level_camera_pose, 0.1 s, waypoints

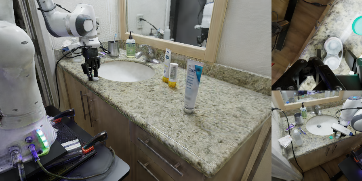R -226 360 864, 0 100 -1, 34 0 94, 49. Camera 375, 0 45 89, 100 0 0
R444590466500600499534500594049

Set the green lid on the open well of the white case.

R443590466501600500534500594053
